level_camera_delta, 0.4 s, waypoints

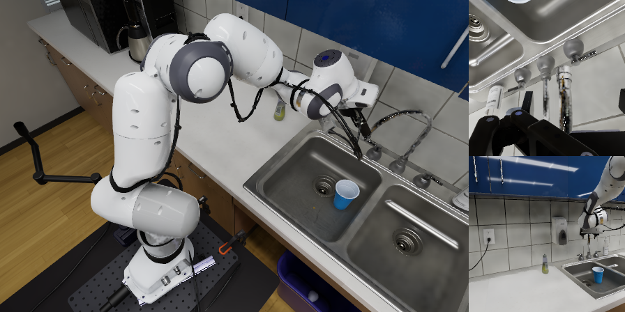R 432 684 663, 57 82 9, -16 1 99, 87. Camera 1137, 0 79 62, 100 0 0

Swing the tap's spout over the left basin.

R495500503501499500500
